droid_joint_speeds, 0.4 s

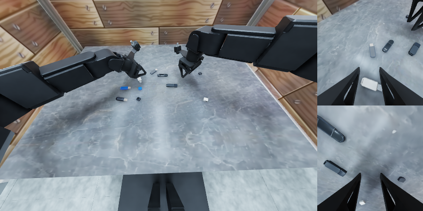R joints -81 31 92 -89 -84 -19 80, 602 -124 34, 4 3 -100, 64 -77 0, 46. L joints 61 -45 -74 98 69 0 -41, 620 114 43, 47 -57 -68, -77 -63 -1, 46. Torso joints 160. Base. Camera 218 24 367, 49 0 -87, -1 -100 -1

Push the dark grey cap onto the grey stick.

[-0.21, 0.01, 0.28, 0.30, -0.30, -0.03, 0.05, 0.53, -0.01, 0.18, 0.01, 0.02, -0.03, 0.35, -0.06, 0.52, 0.000, 0.000, 0.000, -0.002]
